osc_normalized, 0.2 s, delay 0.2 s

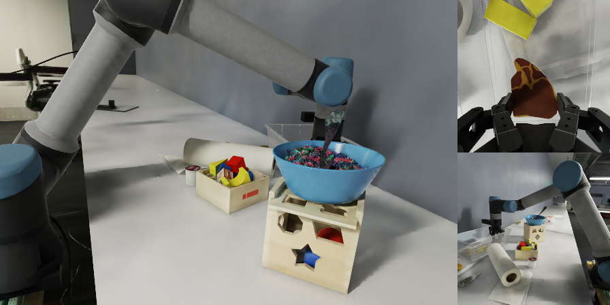R 708 -48 49, -1 0 -100, 95 -30 -1, 56. Camera 126 -626 350, 43 85 -31, 90 -44 5

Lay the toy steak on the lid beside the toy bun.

[0.028, 0.230, 0.144, -0.012, 0.009, 0.016, 0.17]
